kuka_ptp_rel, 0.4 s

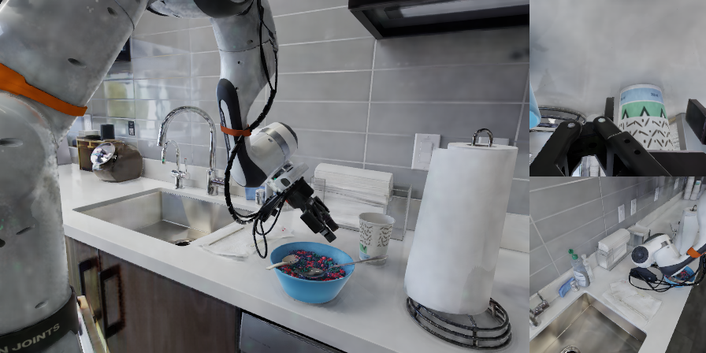R joints -5 30 20 -115 -82 128 134, 641 27 59, 40 -59 -70, 85 53 3, 68. Camera 20 -437 370, 62 76 -21, 78 -63 3

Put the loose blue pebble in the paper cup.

PTP_REL {A1 -7.71, A2 -3.92, A3 5.10, A4 -4.17, A5 18.05, A6 8.43, A7 -14.08}
GRIP(52.9)
